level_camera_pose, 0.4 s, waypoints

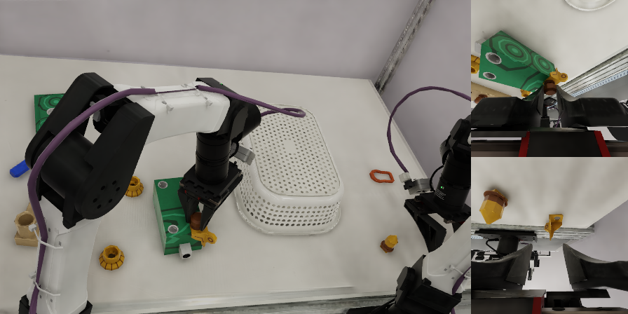R 563 659 458, 9 94 -34, 97 0 25, 69. L 55 645 458, 10 99 -4, 84 -11 -53, 27. Camera 731, 14 71 69, 98 -19 0
R641665364509594466597500525069 L514661365510599496584489447027

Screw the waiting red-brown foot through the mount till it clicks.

R641665364509594466597500525070 L513661364509600497586490451052
